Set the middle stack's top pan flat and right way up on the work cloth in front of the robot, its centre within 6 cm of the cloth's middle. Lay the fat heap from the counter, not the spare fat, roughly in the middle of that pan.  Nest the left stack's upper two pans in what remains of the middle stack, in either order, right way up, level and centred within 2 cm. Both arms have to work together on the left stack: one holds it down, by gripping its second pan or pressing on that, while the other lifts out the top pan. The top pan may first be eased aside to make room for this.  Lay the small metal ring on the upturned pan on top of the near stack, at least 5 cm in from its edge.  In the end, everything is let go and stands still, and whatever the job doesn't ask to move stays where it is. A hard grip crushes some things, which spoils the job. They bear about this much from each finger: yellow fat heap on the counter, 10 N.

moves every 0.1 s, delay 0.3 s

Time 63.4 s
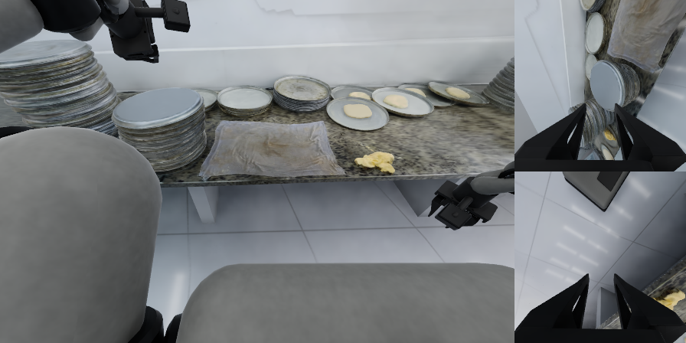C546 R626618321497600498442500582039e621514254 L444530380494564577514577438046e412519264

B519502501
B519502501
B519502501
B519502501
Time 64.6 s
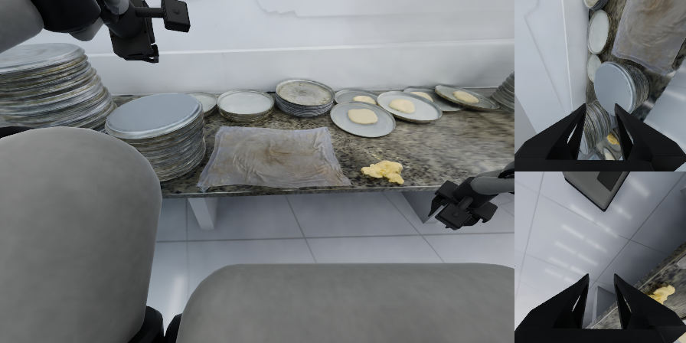C546 R620615316497600498442500581039e617511250 L438528374494564577515577438046e408516259

B519502501
B519502501
B519502501
B519502501
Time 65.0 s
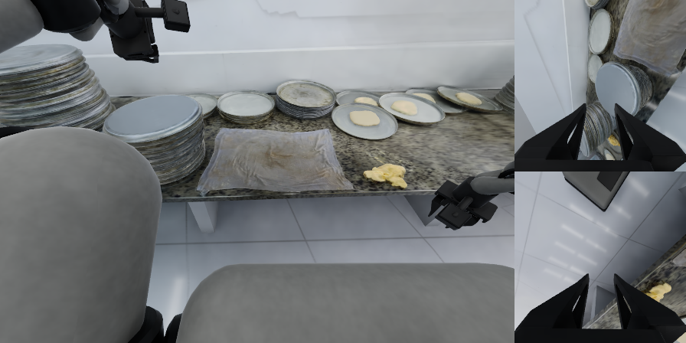C546 R622619318497600498442500582039e617515251 L440531377494564577514577438046e408520262

B519502500
B519502500
B519502501
B519502501
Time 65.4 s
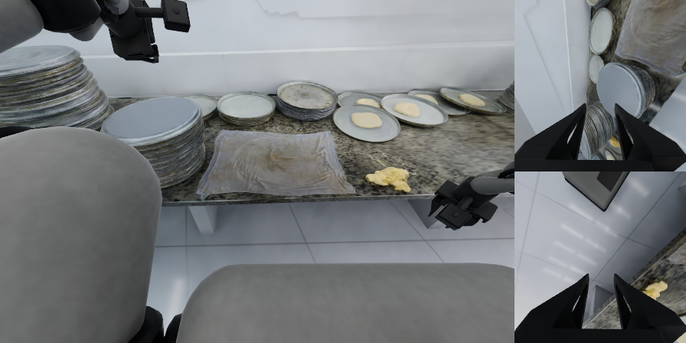C545 R621617319497600498442500581039e617513253 L439529378494564577515577438046e408518262

B519502501
B519502501
B519502500
B519502500
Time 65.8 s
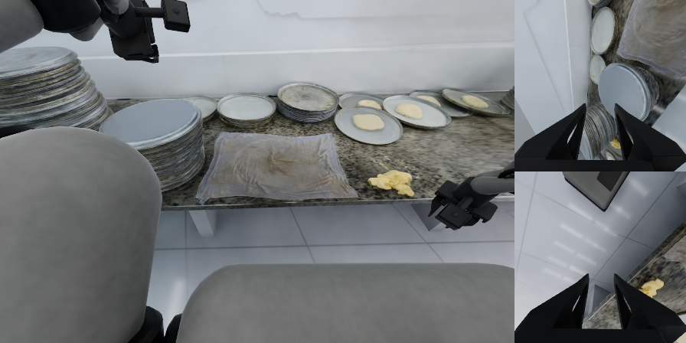C546 R623619318497600498442500582039e618515252 L441531377494564577514577438046e409520262

B519502501
B519502501
B519502501
B519502501
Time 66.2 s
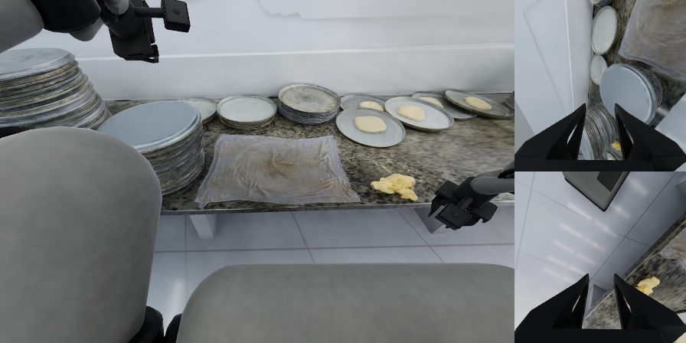C546 R622619318497600498442500582039e618515252 L440531377494564577515577438046e409520262

B519502501
B519502500
B519502500
B519502501
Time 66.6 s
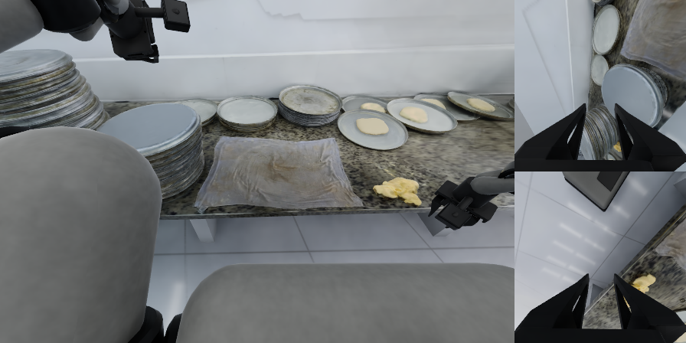C546 R622618318497600498443500582039e618514252 L441530378495564577514577437046e409519263

B519502501
B519502501
B519502501
B519502501
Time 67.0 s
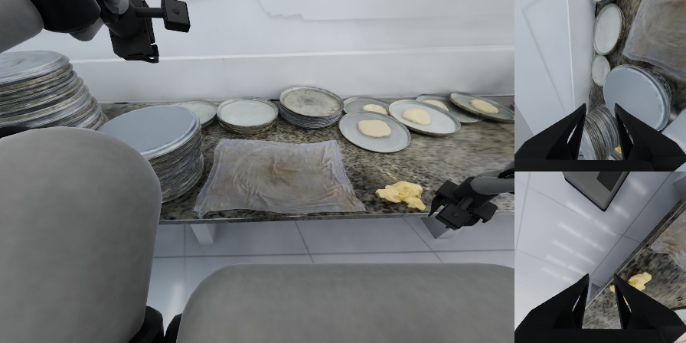C546 R625618318497600498442500581039e621513251 L443530376494564577515577438046e412518261

B519502501
B519502500
B519502500
B519502501
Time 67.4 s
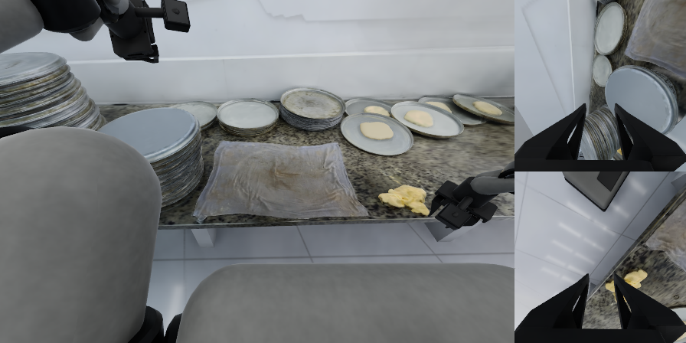C545 R621619319497600498442500581039e617514253 L439531378494564577515577438046e408519262

B519502501
B519502501
B519502501
B519502501
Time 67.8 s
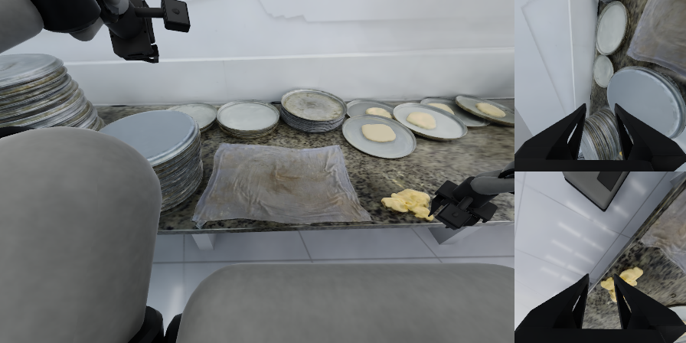C545 R624622321497600498442500582039e620518254 L442535380494564577514577438046e411523264

B519502500
B519502500
B519502501
B519502501
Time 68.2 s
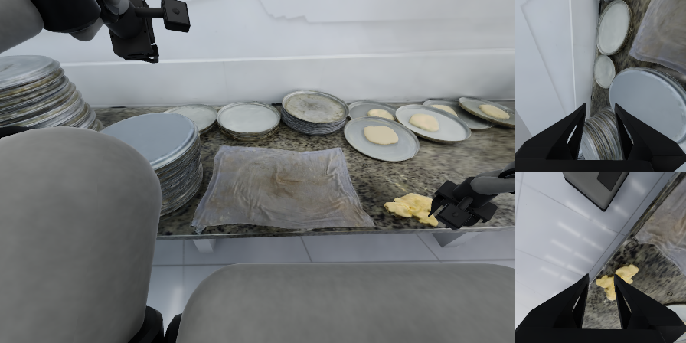C546 R622619320497600498442500581039e618515254 L440531378494564577515577438046e409519263

B519502501
B519502501
B519502501
B519502500
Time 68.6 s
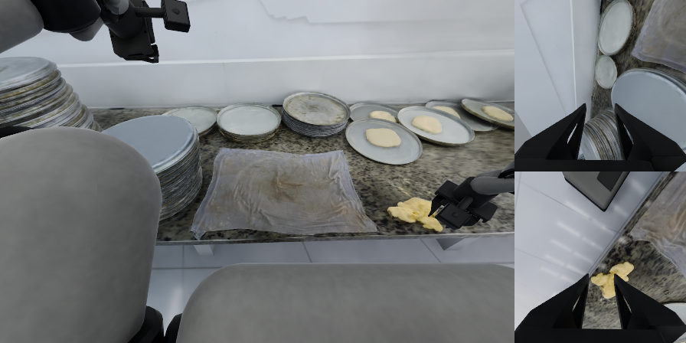C546 R626620320497600498441500581039e622516254 L443533377493564577515577438046e413521262

B519502500
B519502501
B519502501
B519501501
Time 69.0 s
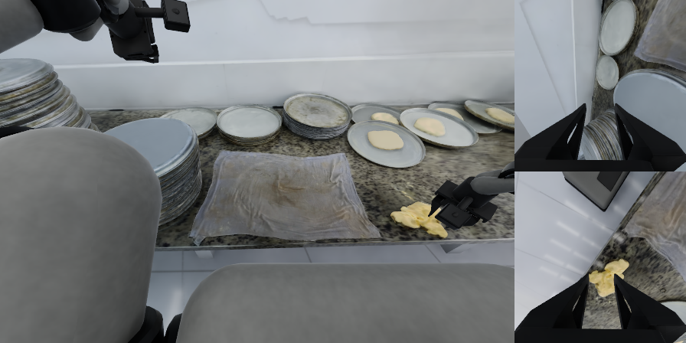C547 R623623319497600498442500582039e618518253 L441535378494564577514577438046e409523263

B519501501
B519502501
B519502501
B519502500
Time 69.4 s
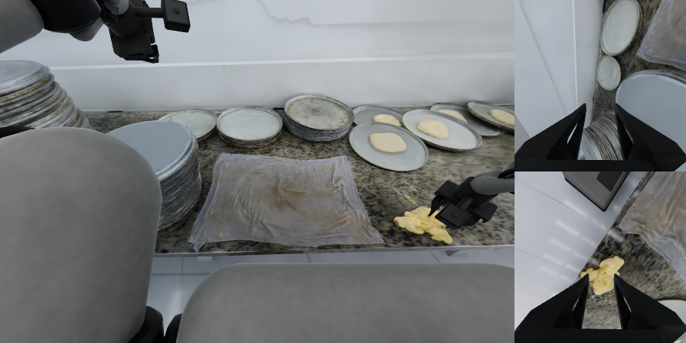C546 R623618316497600498442500582039e619514250 L441530375494564577514577438046e410519260

B519502500
B519502501
B519502501
B519502501
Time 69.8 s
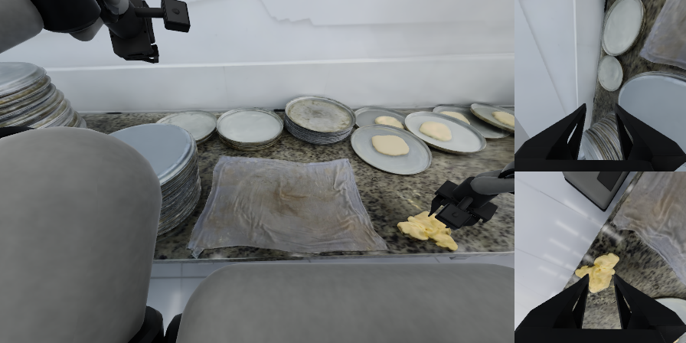C546 R621619319497600498442500581039e617515253 L439531378494564577515577438046e408520262

B519502501
B519502501
B519502501
B519502501
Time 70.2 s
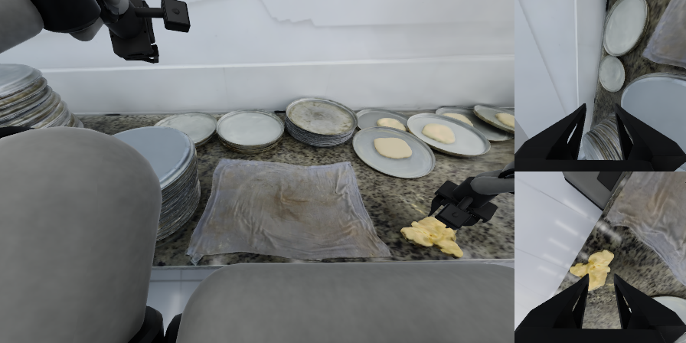C546 R621618321497600498442500582039e617514254 L439530380494564577514577438046e408519265

B519502500
B519502500
B519502501
B519502501
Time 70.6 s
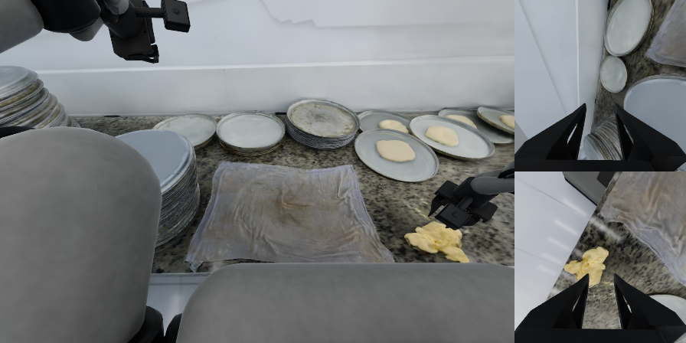C546 R621622319497600498442500582039e617518253 L439534378494564577515577438046e408523262

B519502501
B519502501
B519502501
B519502500
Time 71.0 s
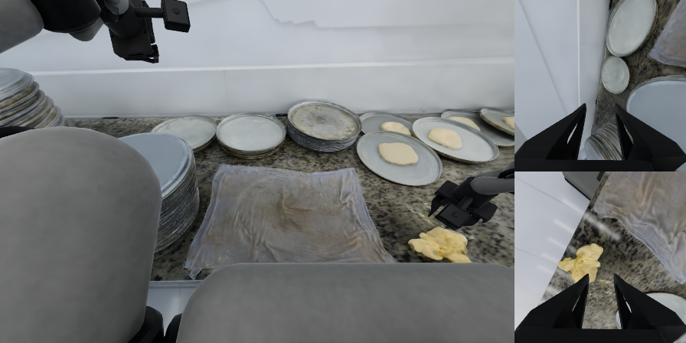C546 R623618319497600498442500581039e619514253 L441530378494564577515577438046e410519262

B519502501
B519502501
B519502501
B519502501
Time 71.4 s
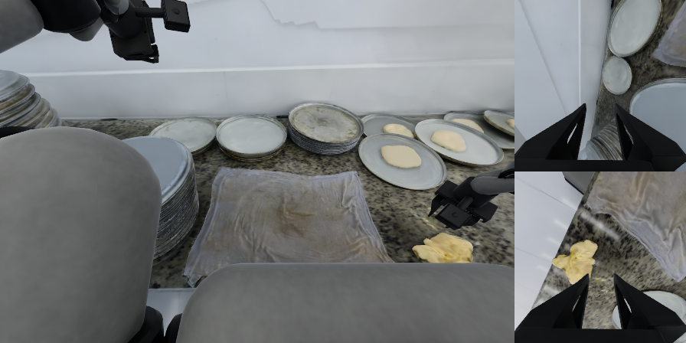C546 R618619322497600498441500581039e615515256 L436532379493564577515577438046e406520263

B519502501
B519502501
B519502500
B519502500
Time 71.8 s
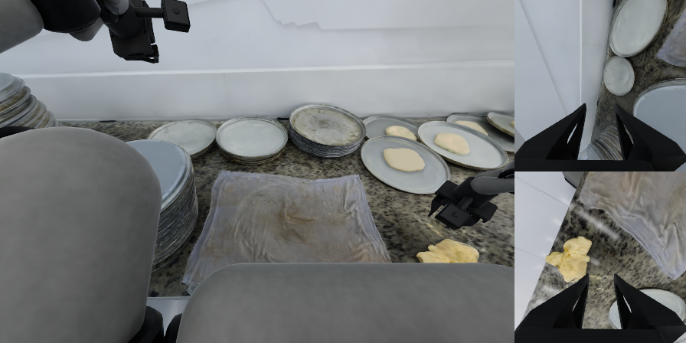C545 R621617322497600498442500581039e617513256 L439529380494564577515577438046e408518264

B519502501
B519502501
B519502501
B519502501
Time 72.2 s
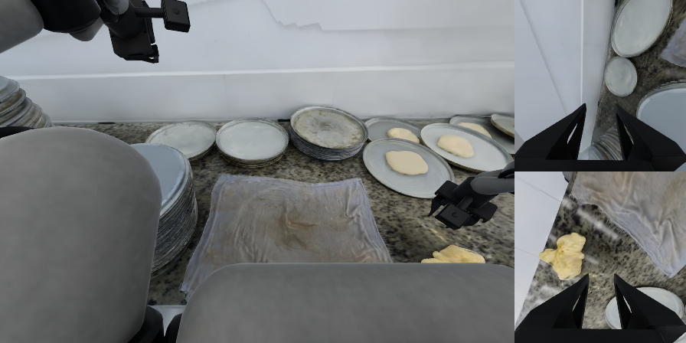C546 R622619317497600498442500582039e618515251 L440531376494564577515577438046e409520260

B519502501
B519502501
B519502500
B519502500
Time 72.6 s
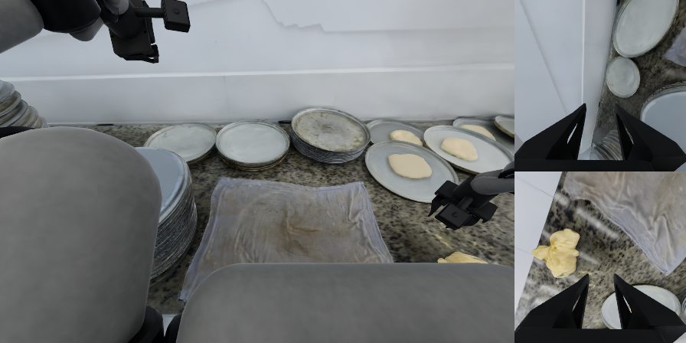C546 R622620317497600498441500581039e619516251 L440533374493564577515577438046e410521258

B519502501
B519502501
B519501501
B519501501
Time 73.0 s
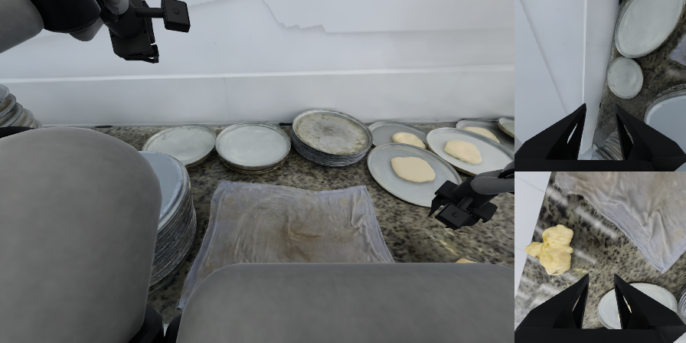C546 R625619324497600498442500581039e622515257 L443531381494564577515577438046e412520266

B519502501
B519502500
B519502500
B519502501
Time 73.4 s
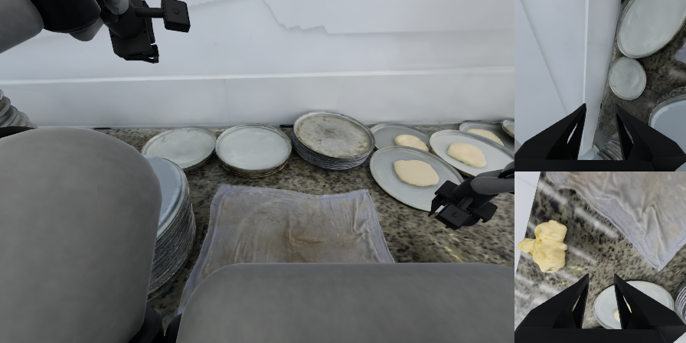C546 R623616318497600498442500582039e618512252 L441529377494564577514577438046e409517262

B519502501
B519502501
B519502501
B519502501
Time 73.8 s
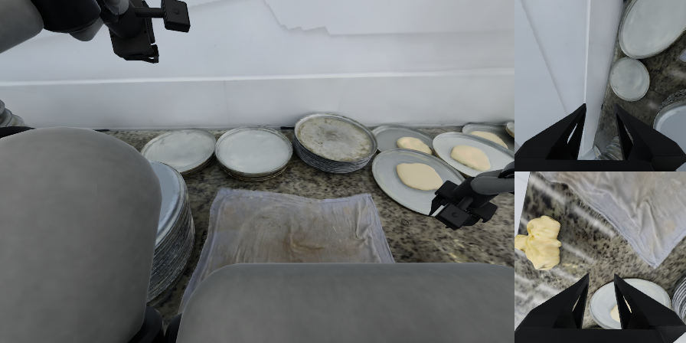C546 R617620319497600498441500581039e614516252 L435532376493564577515577438046e405521260

B519502501
B519502501
B519502500
B514502500
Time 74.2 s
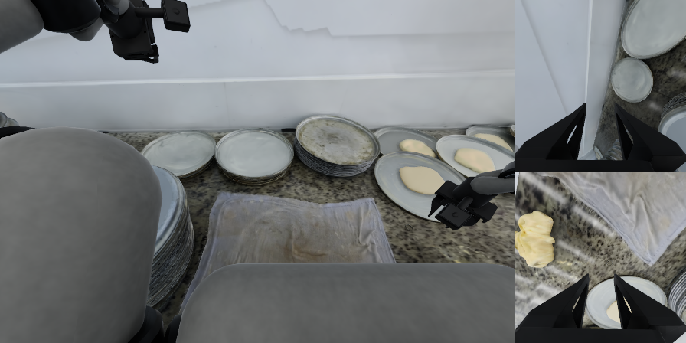C546 R622620319497600498442500582039e618516252 L440532378494564577514577438046e409521262

B510501500
B505501500
hold
hold
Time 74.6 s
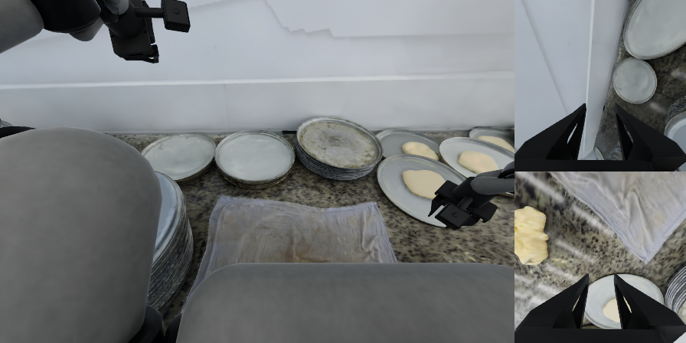C546 R621619317497600498443500582039e616515250 L440531377495564577514577437046e407520262

hold
R501504501
R502508502
R504519505499500502500
R506527508498500503500
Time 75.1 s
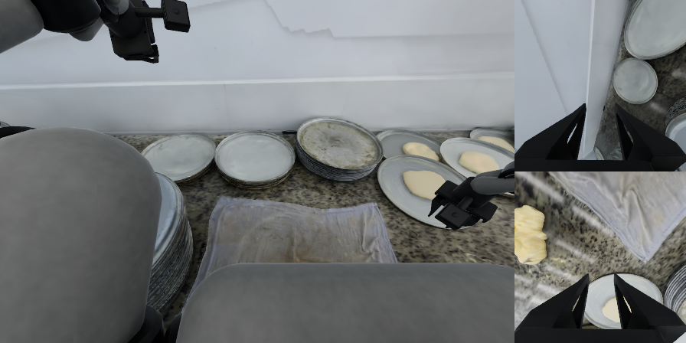C546 R623614315497600498442500582039e619511250 L441526374494564577514577438046e410515259

R507538509497500503500
R505544509497499504500
R503541508497499505500
R502536506497500504500
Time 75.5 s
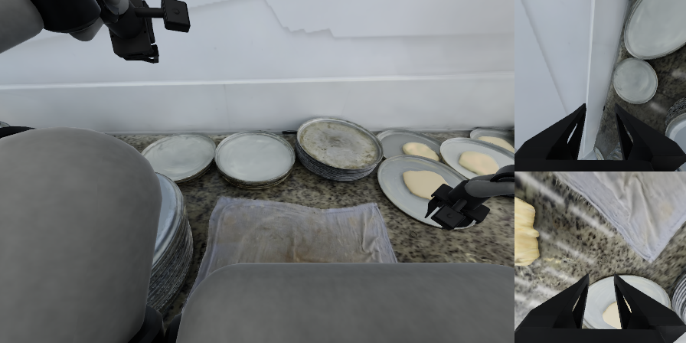C546 R627624319495600496443500582039e620519255 L441526374494564577514577438046e410515259

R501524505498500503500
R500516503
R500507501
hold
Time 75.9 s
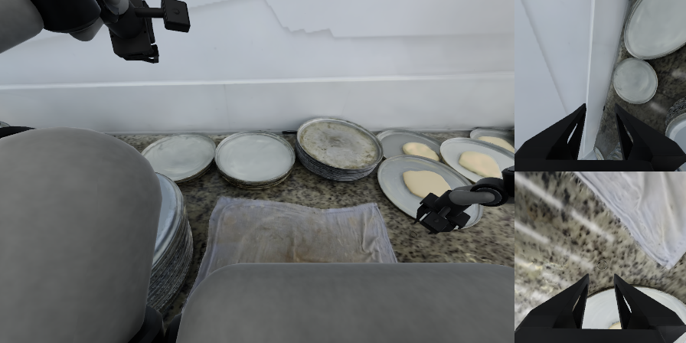C546 R629638322489599493443499582039e620532262 L441526374494564577514577438046e410515259

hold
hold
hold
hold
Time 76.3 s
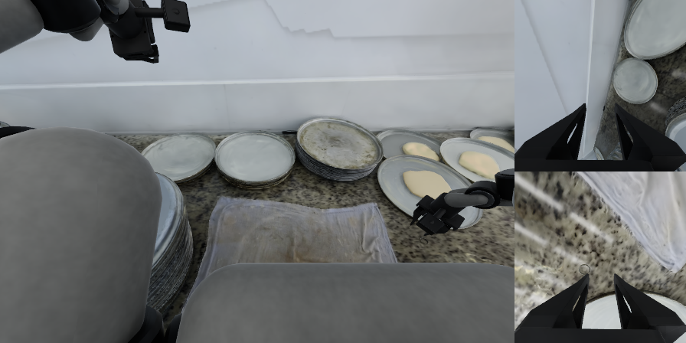C546 R629639323488599493443499582039e619536263 L441526374494564577514577438046e410515259

R503499496
R506499492
R508499488
R511499486
R511499487
R508500488
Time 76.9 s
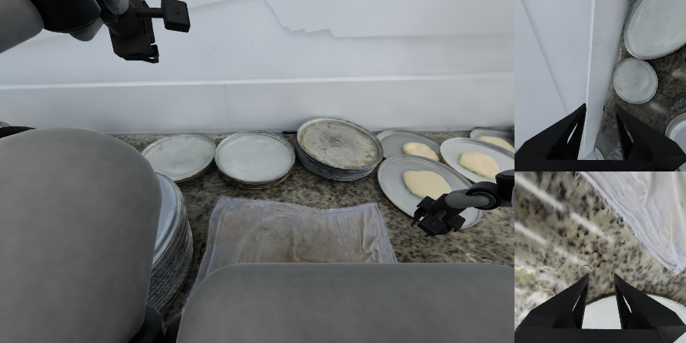C546 R629640321488599493443499582039e620536263 L441526374494564577514577438046e410515259

R504500492
R502500495
R500500497
R500501497
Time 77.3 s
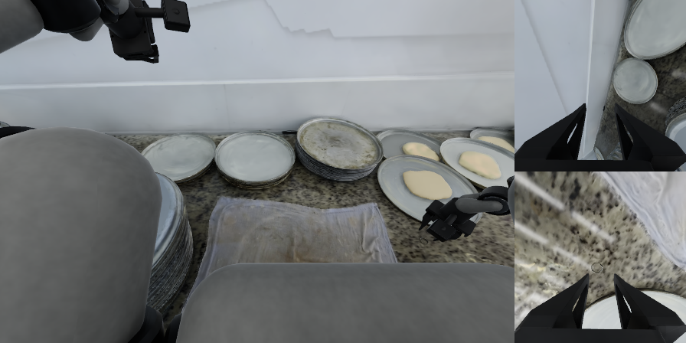C546 R633639317489599493442499582039e620534261 L441526374494564577514577438046e410515259

R500500498
hold
hold
hold
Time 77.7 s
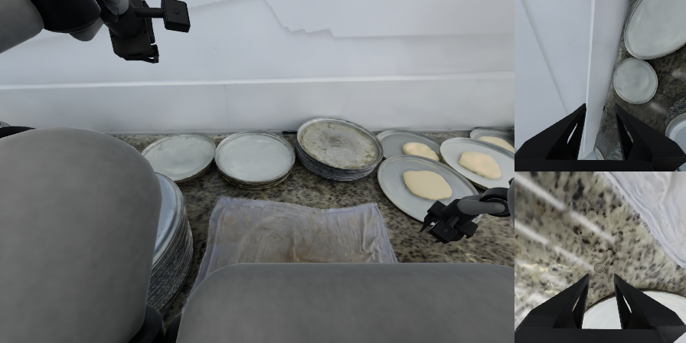C546 R633639317489599493443499582039e620534261 L441526374494564577514577438046e410515259

hold
R500502500
R500505499
R500506499
R502506499
R501507500
R500506500
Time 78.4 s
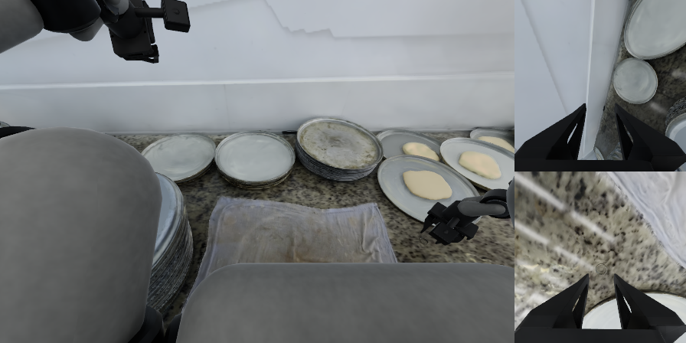C546 R634640316489599492442500582039e620534261 L441526374494564577514577438046e410515259

R500506502
R500506503
R500504502
R500504502
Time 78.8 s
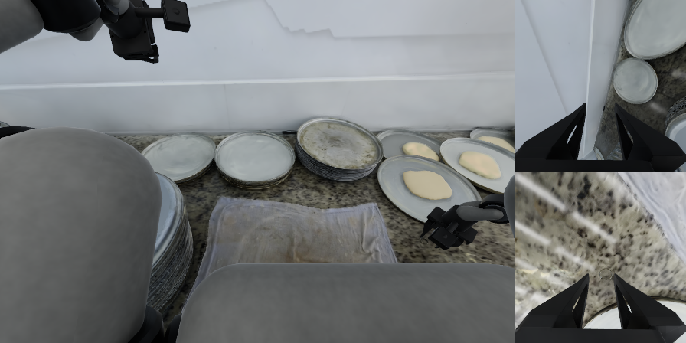C546 R634643314489599492442501582039e620536261 L441526374494564577514577438046e410515259

R501505503
R500506503
R499507502
R500506503
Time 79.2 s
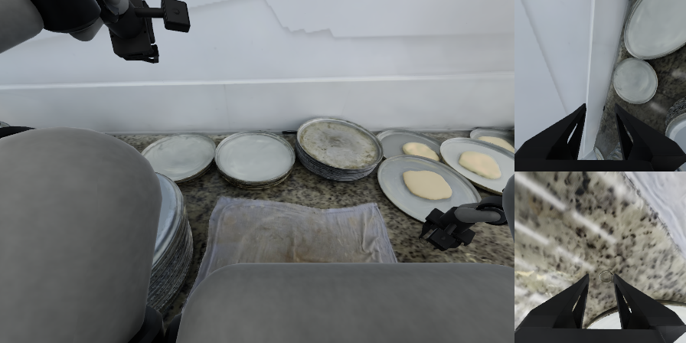C546 R634645314489599492442501582039e620538262 L441526374494564577514577438046e410515259

R500500500
R500500500500500500500
R501500502
hold
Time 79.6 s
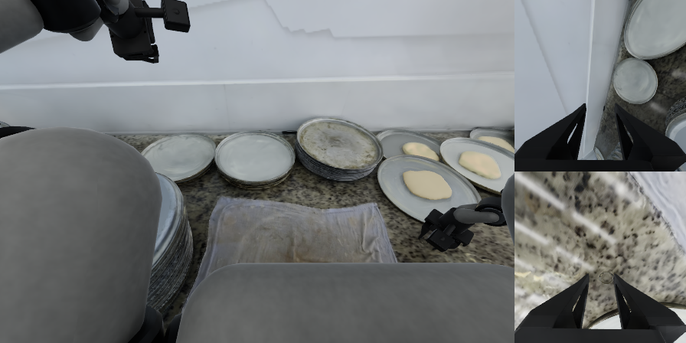C546 R634646314488599492442500581039e620539262 L441526374494564577514577438046e410515259

hold
R500500500
R500500500500500500495
R500500500500500500495
R499500500500500500492
R499500501500500500492
R501500501500500500492
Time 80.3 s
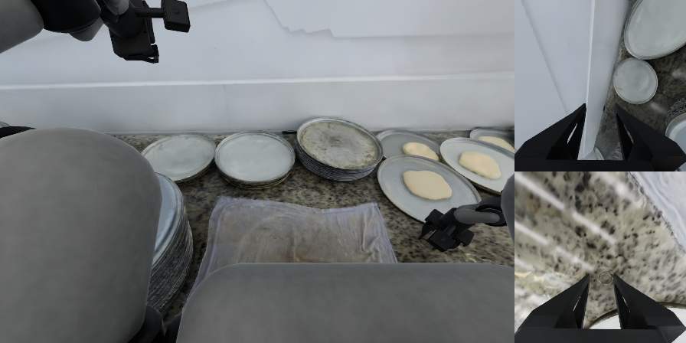C546 R634646314488599492442500581034e620539262 L441526374494564577514577438046e410515259

R499500501500500500492
R499500500500500500492
R499500500500500500492
R500499501500500500492
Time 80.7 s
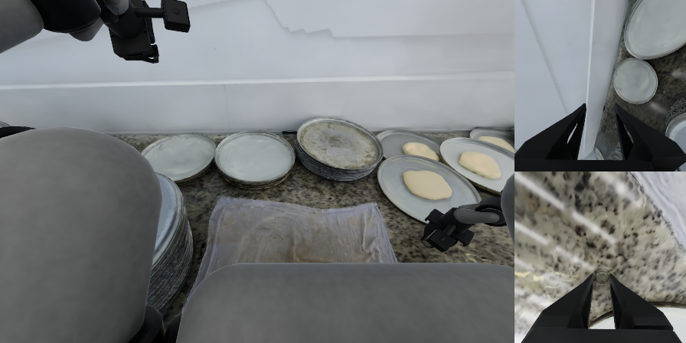C546 R635646314488599492442500581022e620539262 L441526374494564577514577438046e410515259

R500499500500500500495
R499499500500500500506
hold
hold
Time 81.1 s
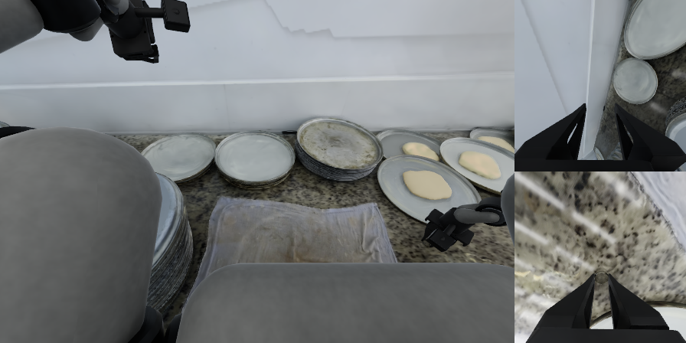C546 R635646314489599492442500581021e620539262 L441526374494564577514577438046e410515259

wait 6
R500495501
R498491501
R492482500
R488473500
